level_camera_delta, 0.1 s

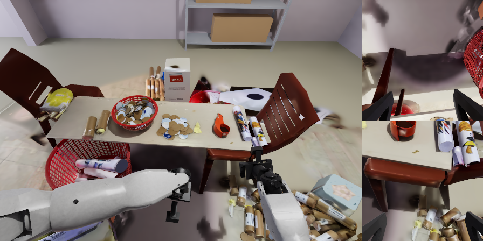R 332 740 428, 5 63 77, 99 -13 4, 89. L -21 729 281, -10 98 19, -99 -12 9, 67. Base. Camera 880, 1 73 69, 100 -1 0

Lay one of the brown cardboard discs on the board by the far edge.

R500500500 L500500500500500500501 B510500500
